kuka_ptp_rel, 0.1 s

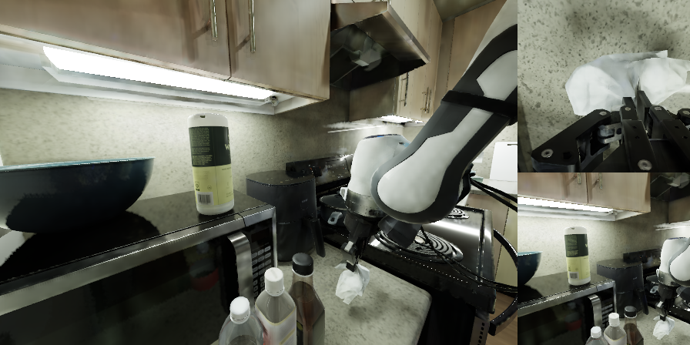R joints -2 -1 -1 -155 -1 163 -3, 445 -22 91, 14 -1 -99, -4 100 -2, 10. Camera 258 408 420, 81 -57 -15, -58 -81 -5

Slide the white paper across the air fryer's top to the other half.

PTP_REL {A1 -0.02, A2 0.68, A3 0.03, A4 -0.07, A5 0.17, A6 0.74, A7 -0.28}
GRIP(0.0)
